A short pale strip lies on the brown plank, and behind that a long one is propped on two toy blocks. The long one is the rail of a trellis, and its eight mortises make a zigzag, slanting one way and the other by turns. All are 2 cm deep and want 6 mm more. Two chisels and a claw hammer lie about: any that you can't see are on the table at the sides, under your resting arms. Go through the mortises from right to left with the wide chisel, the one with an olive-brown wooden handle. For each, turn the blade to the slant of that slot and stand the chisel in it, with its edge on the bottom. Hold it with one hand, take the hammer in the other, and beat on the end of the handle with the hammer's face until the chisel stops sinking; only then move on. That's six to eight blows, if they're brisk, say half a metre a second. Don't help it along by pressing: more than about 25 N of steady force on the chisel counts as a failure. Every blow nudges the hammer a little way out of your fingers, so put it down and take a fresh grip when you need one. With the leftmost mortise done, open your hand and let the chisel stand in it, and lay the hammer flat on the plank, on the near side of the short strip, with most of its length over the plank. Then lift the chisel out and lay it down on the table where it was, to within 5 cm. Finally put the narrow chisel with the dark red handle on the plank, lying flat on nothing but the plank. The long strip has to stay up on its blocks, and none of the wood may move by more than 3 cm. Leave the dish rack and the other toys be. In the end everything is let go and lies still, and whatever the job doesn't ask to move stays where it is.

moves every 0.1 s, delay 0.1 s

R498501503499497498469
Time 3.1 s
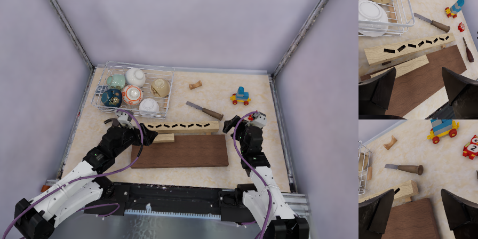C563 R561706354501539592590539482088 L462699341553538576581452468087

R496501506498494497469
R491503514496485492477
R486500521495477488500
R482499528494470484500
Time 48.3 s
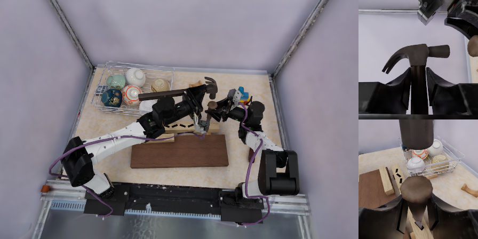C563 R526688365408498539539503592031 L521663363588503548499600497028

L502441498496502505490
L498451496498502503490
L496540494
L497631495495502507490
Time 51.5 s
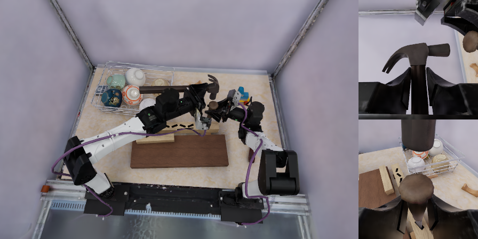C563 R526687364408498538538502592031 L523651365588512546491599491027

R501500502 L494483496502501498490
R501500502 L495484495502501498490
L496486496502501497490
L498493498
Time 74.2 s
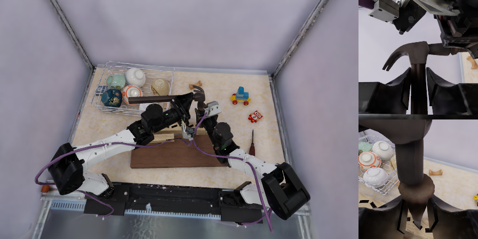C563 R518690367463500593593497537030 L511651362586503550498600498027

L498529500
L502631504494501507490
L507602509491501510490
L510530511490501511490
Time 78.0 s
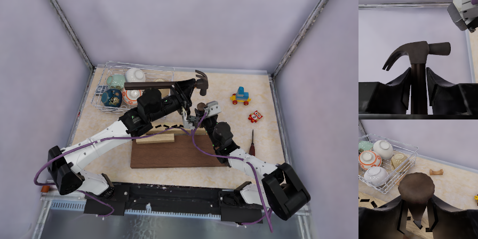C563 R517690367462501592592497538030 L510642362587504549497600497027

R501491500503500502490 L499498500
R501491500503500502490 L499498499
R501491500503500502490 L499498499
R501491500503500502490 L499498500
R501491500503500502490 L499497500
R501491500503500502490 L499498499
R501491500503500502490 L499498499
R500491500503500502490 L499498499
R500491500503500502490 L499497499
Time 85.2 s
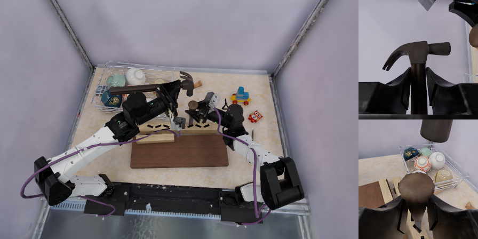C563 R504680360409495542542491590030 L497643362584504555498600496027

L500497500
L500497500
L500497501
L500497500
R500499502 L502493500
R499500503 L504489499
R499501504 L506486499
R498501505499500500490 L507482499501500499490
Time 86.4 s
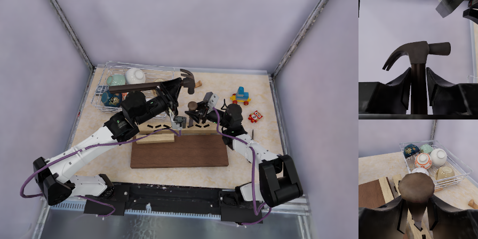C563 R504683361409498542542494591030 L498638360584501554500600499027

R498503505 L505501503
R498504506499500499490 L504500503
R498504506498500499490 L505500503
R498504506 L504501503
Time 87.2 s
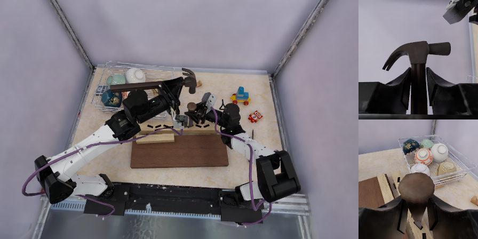C563 R503687362409501542542495591030 L499638361584503554499600497027

R499494503
R499494503 L499498500
R499494503
R499494502
R499494502 L499498500
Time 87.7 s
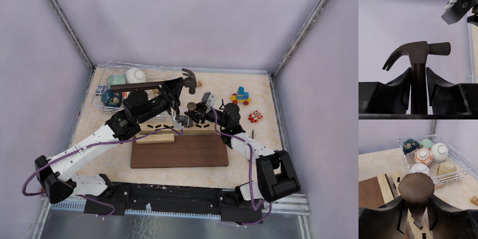C563 R503687363409501542542495591030 L499639361584503554498600497027

R499496501
R500497500 L499498500
R500498500
hold
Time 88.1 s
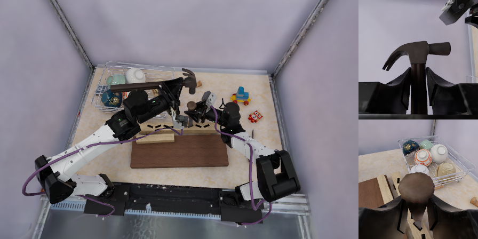C563 R503686363409500542542496591030 L499639361584503554498600497027

hold
R499507503498500499490 L498509501
R498515505496500499490 L496519502
R498515505496500499490 L496519502
R499512503497500499490 L496518501
R500504500 L496510500
R501504499 L497502498
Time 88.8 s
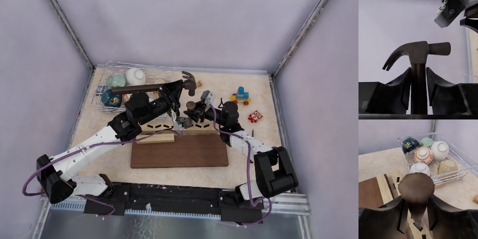C563 R502689364409502542542499591030 L499643362584504555498600496027

R501504499 L498556498
R501504499 L499612499
R500505500 L498553498
R500506500 L500464500498500502490
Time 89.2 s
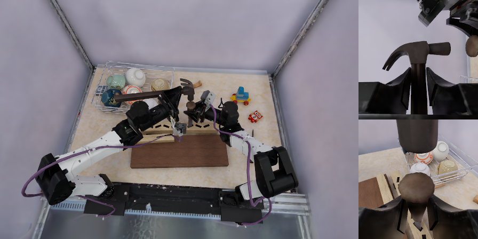C563 R503689364409502542542499591030 L498657361583500555501600499027

R499504499 L502424500
R499504499 L500435497
R499504499 L497532496
R499504499 L500631500494500507490
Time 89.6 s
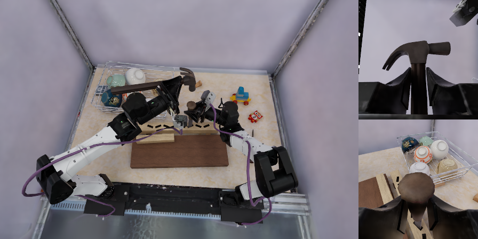C563 R503689365410502543543500590030 L497635361583491555508600505027

R499505499 L504584503491500509490
R499506499499500499490 L506493504491501509490
R499505499 L503425502
R500503500 L499436498
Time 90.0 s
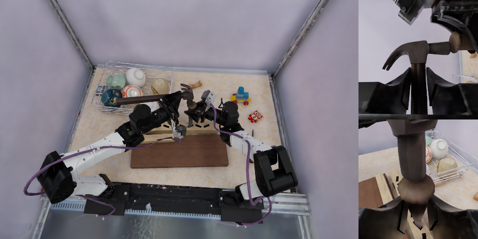C563 R503690365410503543543501590030 L499650363583503556499600497027

R500503500 L498531495
R500503500 L502628498495501506490
R500504500 L506581502492501508490
R499506500 L507491503492501508490
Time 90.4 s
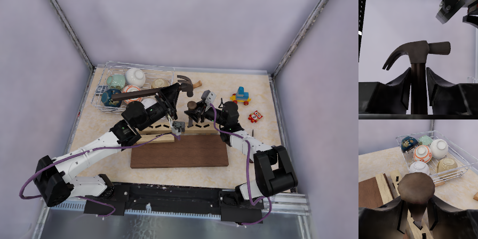C563 R503690365410503544544501590031 L497663361583502556499600498027

R499505500 L504424501
R499503499 L500434497
R499503499 L498529496
R499503499 L501626499495501506490
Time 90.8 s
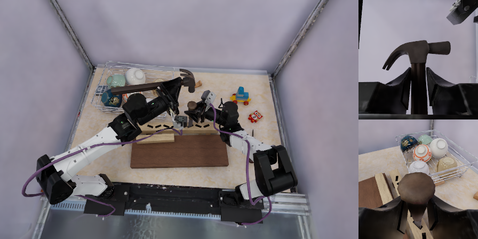C563 R503690365410503543544501590030 L497638362582492556506600504027

R499504500 L505579502493501508490
R499504500 L507489503493502508490
R499502500 L505424501
L501434497
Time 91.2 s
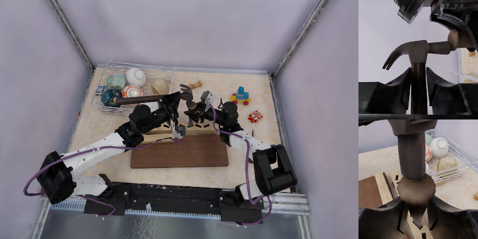C563 R503691365410503543543500590030 L498657363582505556497600496027

L499525496502502498490
L502621498496502504490
L506574502494502506490
L507486503493502507490
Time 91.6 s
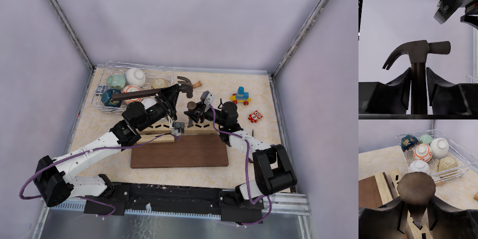C563 R503691365410503543543500590030 L496663361583502556499600498028

L505425501
L502436497
L500528496
L502623499496501504490
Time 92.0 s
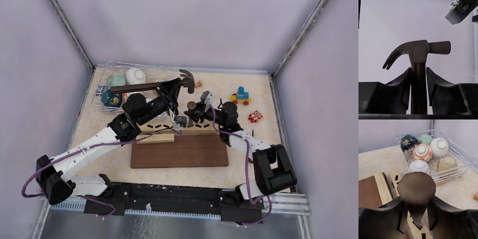C563 R503691365410503543543500590030 L496639362583494556505600504027

L506576502493501506490
L507486503493502506490
L505424501
L502436497
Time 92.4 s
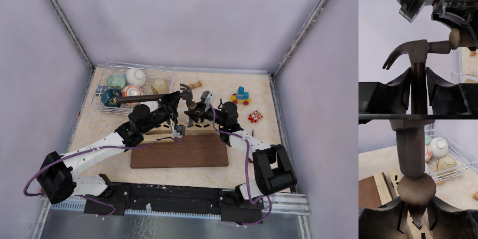C563 R503691365410503544544500590030 L498651364582504557498600496027

L500529495
L503622498496502505490
L506589501493502507490
L507514503493502507490
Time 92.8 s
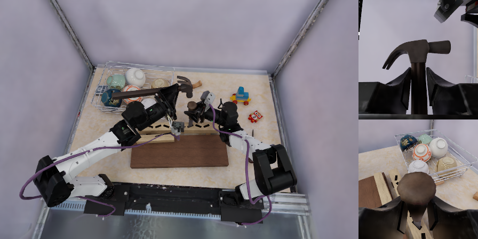C563 R503691366410503544544500590030 L496664362583501556499600499028

L506442501
L503441498
R500500499 L500456495
R500498499 L500477495
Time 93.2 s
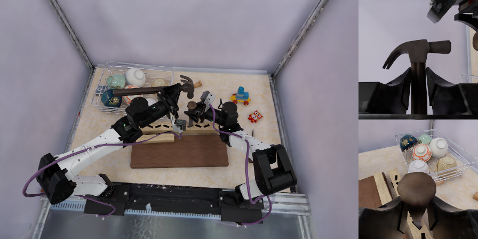C563 R503691365410503544544499590030 L497646363583499556501600500027

L501488496497502503490
L502488497498501502490
L502485497
L502483497
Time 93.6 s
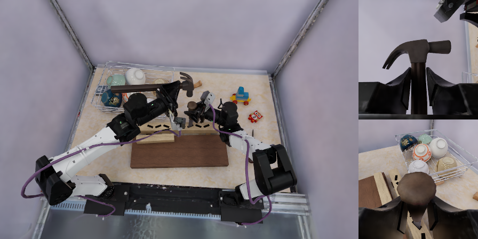C563 R503691365410503544544499590030 L497645363583505556497600496027

L502484497
L503486498502501498490
L503487498502501498490
L503487498502501498490
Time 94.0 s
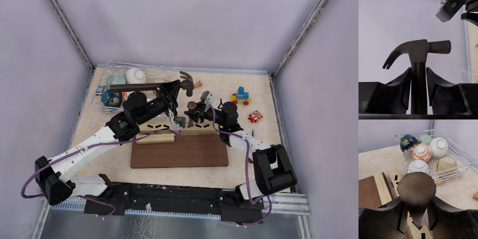C563 R503691365410503544544499590030 L497644363583505556497600495027

L503487498502501498490
L503486498503501497490
L503487498503501497490
L502492499
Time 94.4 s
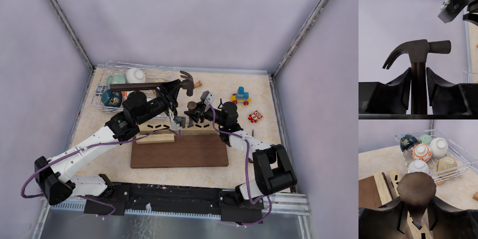C563 R503691365410503543543500590030 L497642362583504556497600496027

L501495500
L500496501
L500496501
L500497501
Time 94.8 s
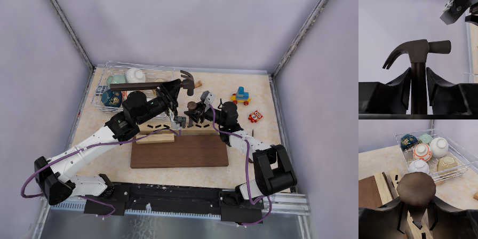C563 R503691365410504543543500590030 L497642362583503556498600497027

L500498501
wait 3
R500495500502500501490
R501490500504500501490
R501490500504500501490
R501491500504500501490
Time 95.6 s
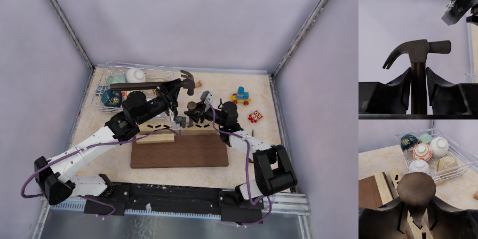C563 R503691365410504543543500590030 L497641362583503555498600497027

R500491500504500501490
R500491500504500502490
R500491500504500502490
R500491500504500502490
R500491500504500502490
R500491500504500502490
R500491500504500501490
R500493501503500501490
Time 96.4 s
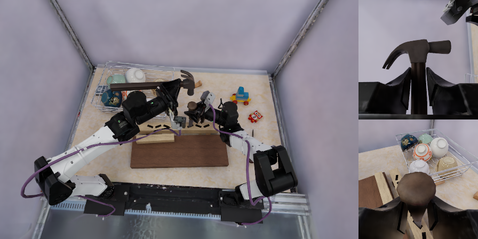C563 R503690365410504543543499590030 L497641362583503555498600497027

R500495501
R500496501
R500497501
R500497501 L501498500
R500497501 L501498500
R500497501 L500497500
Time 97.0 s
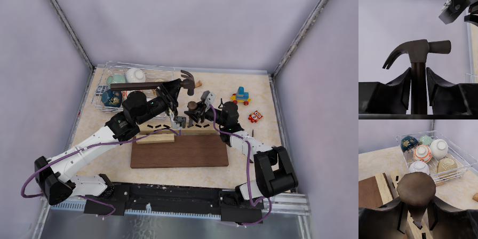C563 R503690365410503543543499590030 L498642362583503555498600497027

R500498501 L499497501
R500498501 L499497500
L500497500
L500497499
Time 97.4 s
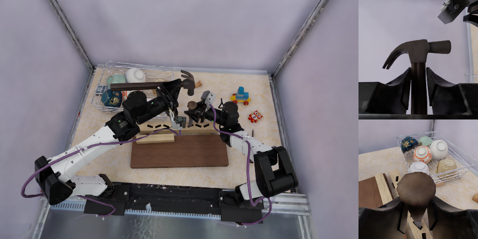C563 R503689365410502543543498590030 L498642362583503555498600497027

L499496500
R501497500502500500490 L498495500
R501494499 L497492500
R502488497504500501490 L497490499
R502483496505500502490 L497488498
R503480494506500502490 L496486497
R504480493506500502490 L495485497
R504482492505500502490 L495485497
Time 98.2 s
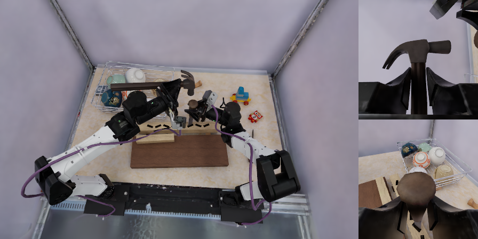C563 R503681363410496543543492590030 L498642362583503555498600497027

R504486492504500501490 L495485497
R502494495500501500490 L495484497
R501500498497503499490 L495483497
R498506501494510500490 L492485497502499499490
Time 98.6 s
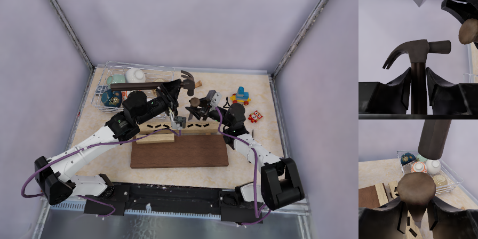C563 R504673361410490542544486589030 L497642362583504555497600496027

R495510504492517501490 L489490498
R493514507489529502490 L487497498501498499490
R494520512486538503490 L485502498
R498525518485544504490 L485505497500497500490
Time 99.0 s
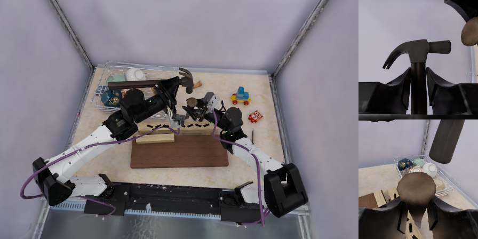C563 R500670359416486552553487584030 L495639363583502556499600498027

R504528523484548503490 L486510497
R510531526485548502490 L487516498499498501490
R513533526486546502490 L487520500498497502490
R513534524488538500490 L487521501498497502490
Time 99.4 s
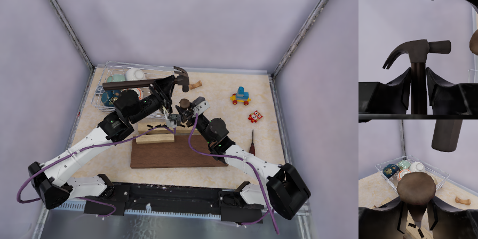C563 R495671360439486578579497561030 L492637362582501558500600499027

R513526521491531500490 L488519500499497501490
R513513516495521501490 L491515499
R510506512498514502490 L493511499
R505504509499508502490 L496506499
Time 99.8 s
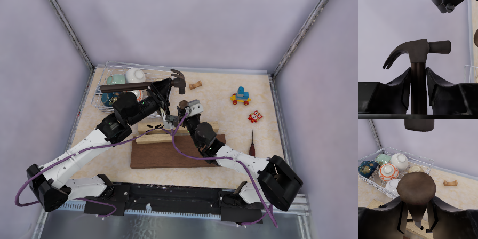C563 R498678364462493592593500538030 L489641362581503559498600497027

R501506507498505501490 L496505499
R498509505498502500490 L497505499
R497510504497501499490 L497506499
R496511504497501499490 L497505500
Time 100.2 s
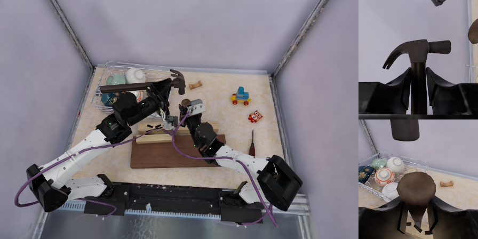C563 R499677364465491593594501535030 L489642362580503559499600497027

R496512504497501499490 L498503500
R496511503497501499490 L498499501
R497506502 L499497501
L499495501
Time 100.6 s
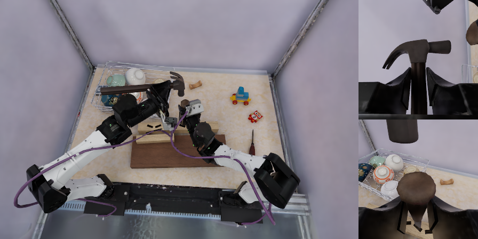C563 R499681365466494594594500534030 L488644362580504559498600496027

R499497500 L499495501
L499495500
R500502499 L500495500
R500503499 L500496500
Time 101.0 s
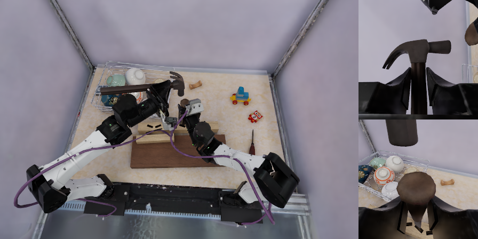C563 R498679365466493594594502534030 L488644362580504560498600496027

R501502499 L500496500
R501502499 L500496500
R501502499 L500496500
R501502499 L500496500
R501502499 L500496500
R501502500 L500496500
L500496500
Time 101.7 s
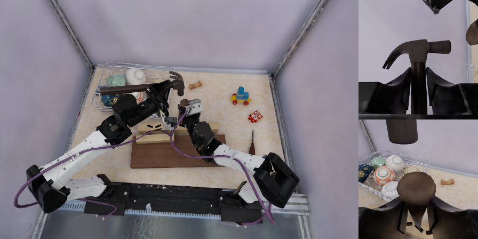C563 R498680365466493594594501534030 L488644362580504560498600496027

L500496500
L500496500
L500496500
R501501501 L501492501501503499490
R501503503500501499490 L502487501501506499490
R500505504 L503483502501508499490
R500507505499501498490 L505478501501510499490
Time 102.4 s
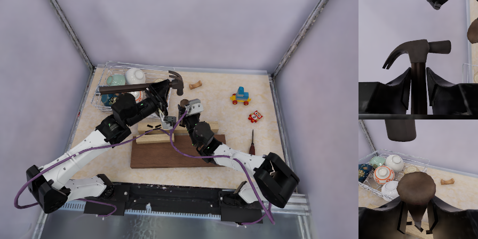C563 R498680365466494594594501534030 L486643363580504559498600496027

R500508506 L507480499501509499490
R499510506 L509487498501508500490
R497512505498501497490 L511498499499506501490
R497513505498500497490 L510503500498505502490
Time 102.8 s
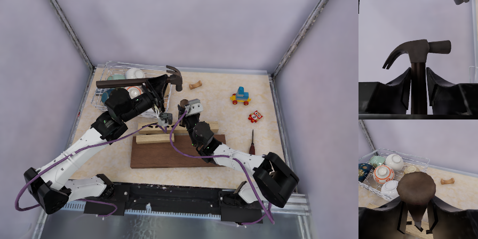C563 R498681365466494594594501534030 L486637363583500555501600499027

R497513505498500497490 L509503502498503502490
R497513506498501497490 L508503503498503502490
R496514505498500497490 L507503503498502502490
R496515505498500497490 L505502502
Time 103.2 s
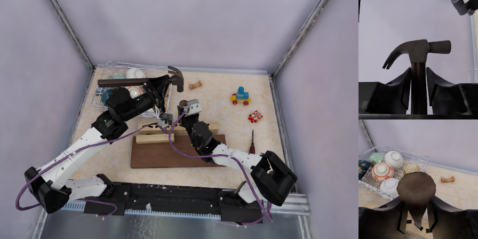C563 R498683366466497594594500534030 L487637363585501553500600499027

R497510505498500497490 L502502501
R498507504
R498507504
R498507504 L500498500
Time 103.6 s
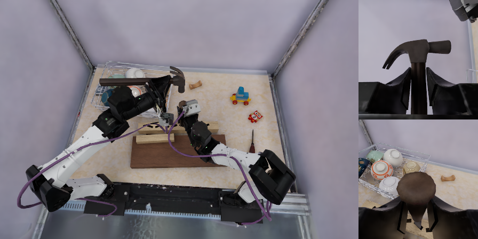C563 R497685366466498594594499534030 L488639363585503552499600497027

R498507504 L500498500
R498507504
R498507503
R499506502
R500503501
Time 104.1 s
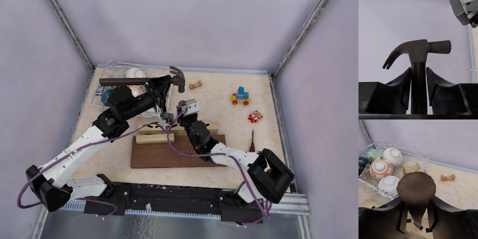C563 R497687367466500594594498534030 L488638363585503552499600497027

hold
R500497500
R500497500
R500496500
R500497500
R499497500
R500497500
R500497500
R500497500
R498505502500500500490 L500512500
R496514503498500498490 L501526499
R496513503 L501526500
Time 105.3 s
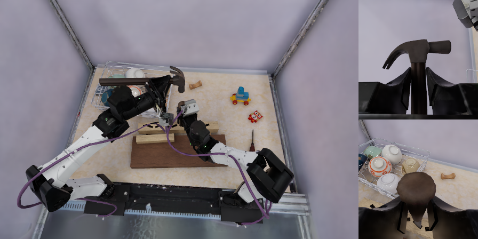C563 R497688367466501594594497534030 L488638363585502552499600498027

R497510502 L501525499
R499504501 L499514498
R499504500 L498504498
R499504500 L499556499
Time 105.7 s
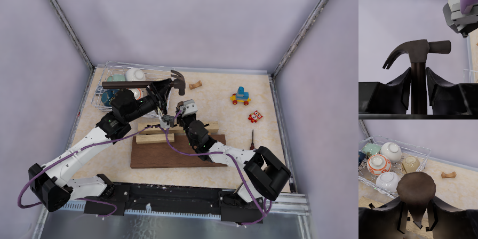C563 R496690368466502594594496534030 L489643364585503552499600497027

R499504500 L500610499
R499505500 L499554498
R499506500 L499468499497500502490
R498504499 L500429499
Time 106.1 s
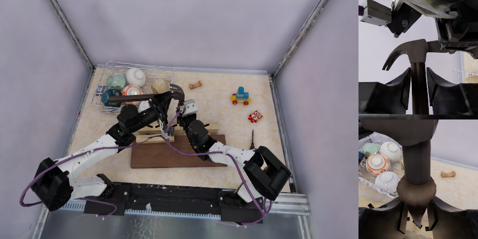C563 R496690368467502594594497533030 L489660364585503553498600497027

R498504499 L498442496
R498504499 L497536495
R499504499 L500629499491501506490
R498505499 L503582502489501508490
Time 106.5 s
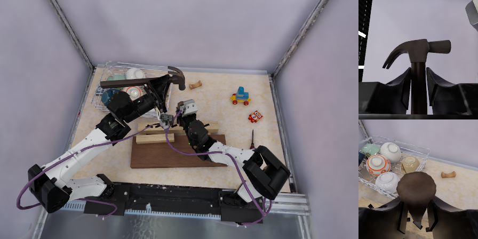C563 R496690368467502594594497533030 L488646363585491553506600507027

R498507499 L503493502490501507490
R498505499 L501430499
R500504499 L498441495
R500504499 L496534494
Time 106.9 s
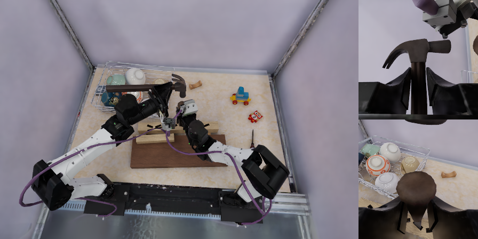C563 R496691369467502594594498533030 L489640364585494553504600505027

R500504499 L499626498492501506490
R500505499499500497490 L502580501489501507490
R500507499499500497490 L503493501489501508490
R500505499 L501431499497501501490
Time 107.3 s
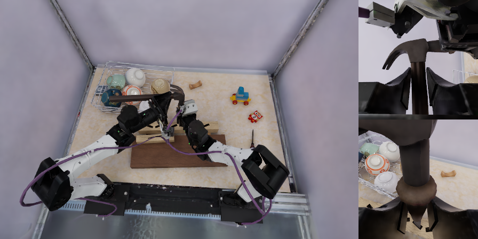C563 R496691369467503594594497533030 L489661364585503553498600497027

R499504499 L497441496
R500504499 L496533494
R500504499 L499626497492501505490
R500505499 L502581501489501507490
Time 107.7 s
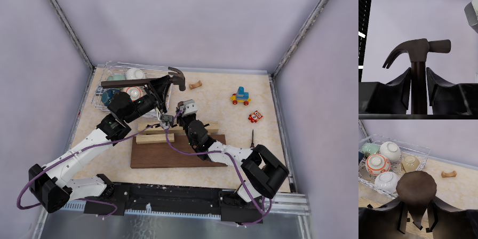C563 R496691369467502594594497533030 L488647363585491553506600507027

R500505499 L503494501489501507490
R500504499 L501430499
R500503499 L498441495
R500503499 L496532493
